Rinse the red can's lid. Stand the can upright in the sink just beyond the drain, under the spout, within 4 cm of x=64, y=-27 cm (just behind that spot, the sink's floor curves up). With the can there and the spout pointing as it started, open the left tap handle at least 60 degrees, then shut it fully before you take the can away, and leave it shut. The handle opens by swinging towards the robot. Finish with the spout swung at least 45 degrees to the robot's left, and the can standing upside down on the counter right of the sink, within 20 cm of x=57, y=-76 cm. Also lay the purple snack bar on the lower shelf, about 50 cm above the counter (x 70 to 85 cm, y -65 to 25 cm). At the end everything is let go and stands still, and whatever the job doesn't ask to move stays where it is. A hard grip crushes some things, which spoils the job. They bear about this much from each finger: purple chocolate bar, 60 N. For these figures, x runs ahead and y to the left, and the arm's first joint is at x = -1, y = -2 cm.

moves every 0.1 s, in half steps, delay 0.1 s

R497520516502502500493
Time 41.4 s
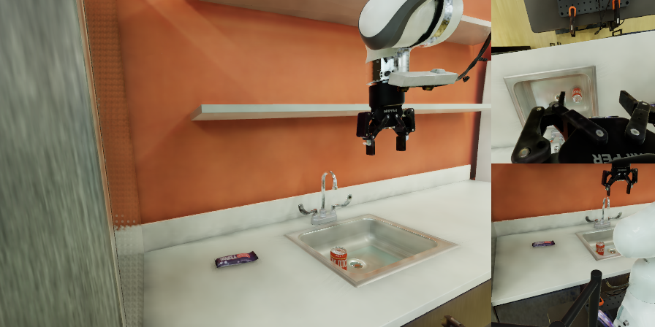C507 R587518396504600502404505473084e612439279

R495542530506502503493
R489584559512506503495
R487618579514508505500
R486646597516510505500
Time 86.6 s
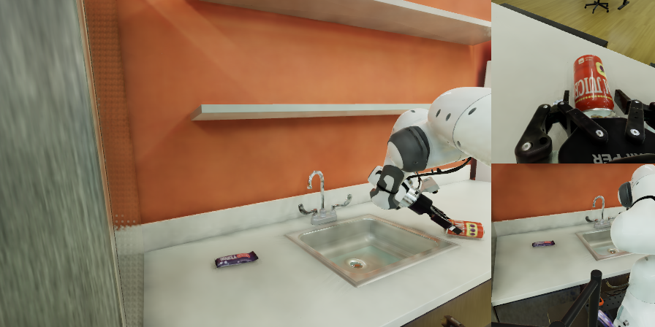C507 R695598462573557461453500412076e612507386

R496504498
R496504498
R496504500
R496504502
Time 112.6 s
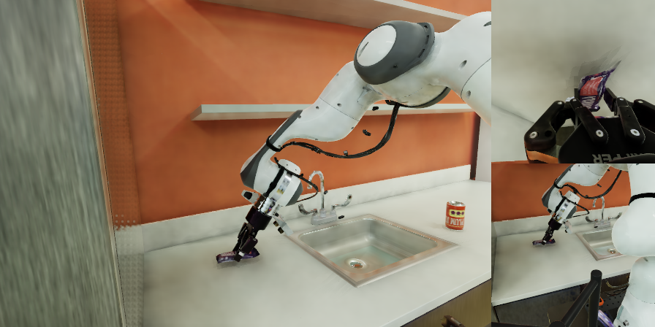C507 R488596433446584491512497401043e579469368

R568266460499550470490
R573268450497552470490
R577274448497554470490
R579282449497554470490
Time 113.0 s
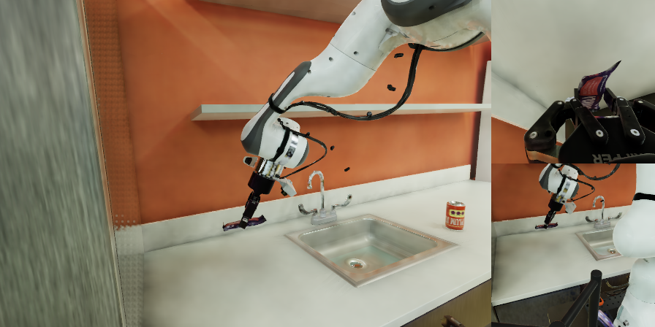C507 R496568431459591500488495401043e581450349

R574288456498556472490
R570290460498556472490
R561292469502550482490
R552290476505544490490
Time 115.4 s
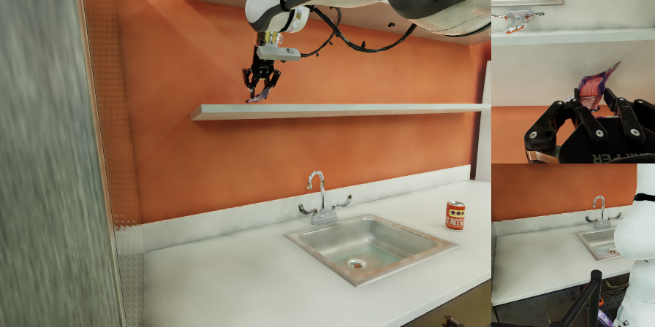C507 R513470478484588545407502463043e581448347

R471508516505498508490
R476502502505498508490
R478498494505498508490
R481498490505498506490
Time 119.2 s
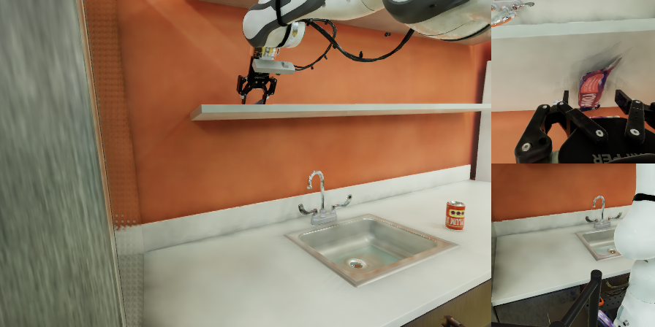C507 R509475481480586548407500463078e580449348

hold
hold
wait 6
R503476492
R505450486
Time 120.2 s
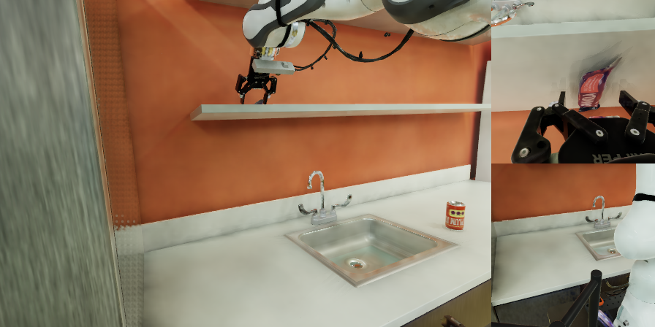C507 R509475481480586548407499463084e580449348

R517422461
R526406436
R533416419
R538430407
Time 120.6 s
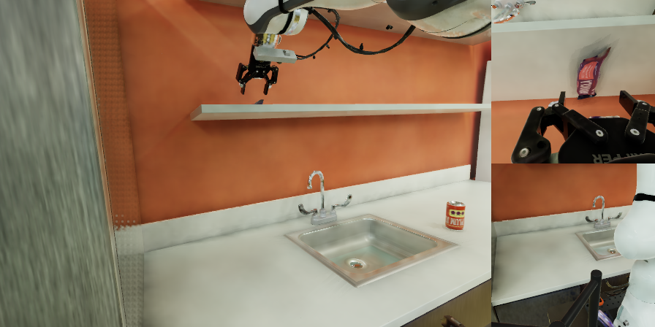C507 R510465478480585549407499463084e581448346

R535456417
R534480429
R528500450496502496500
R523512466496502496500
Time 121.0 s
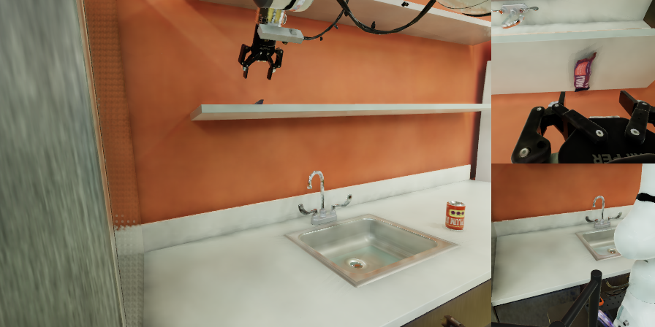C507 R513455469479584549407499462084e584443339

R518516477
R515516483
R515512485
R515508485
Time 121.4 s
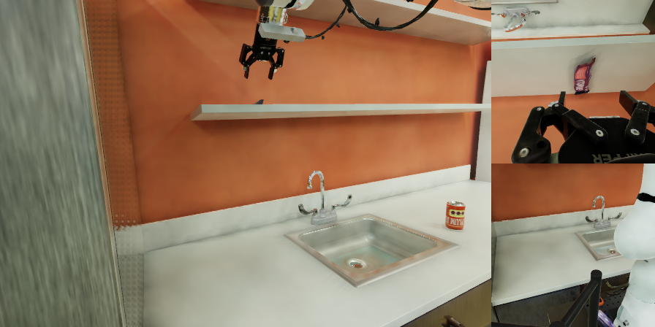C507 R514456467480585548407499462084e585442337

R513504487
R511500489
R505500494
hold
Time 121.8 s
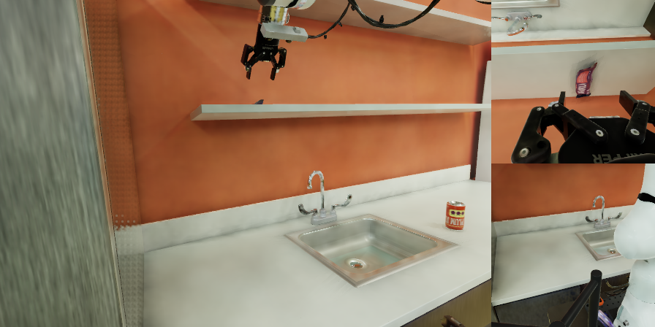C507 R516456465481586548407500463084e586441335

hold
R497500506
R497500508
R497498506
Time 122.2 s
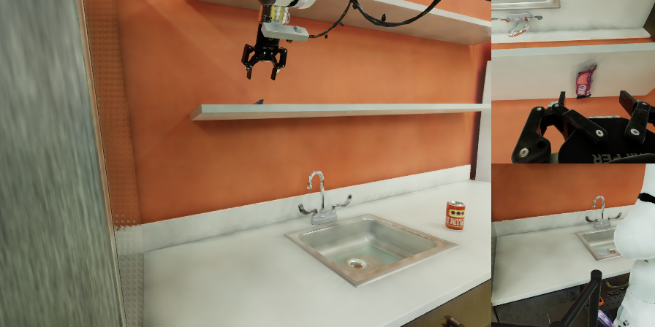C507 R516457464481586548407500463084e586441335

R497498506
R497498506
R498500504
R498500504
R498500504
R498500504
R498500504
R498500504
R498498502
R498498502
R498498502
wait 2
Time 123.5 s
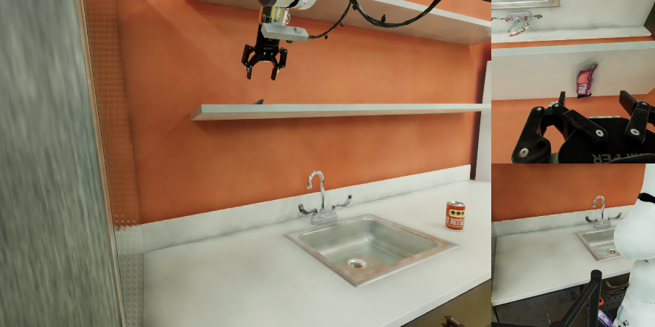C507 R516457465481586548407500463084e586441335

hold
hold
hold
hold
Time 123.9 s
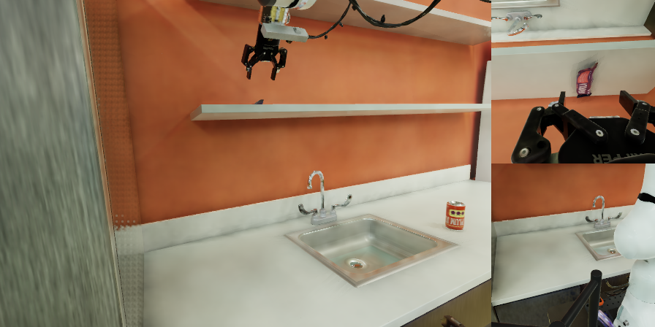C507 R516457465481585548407500463084e586441335

done
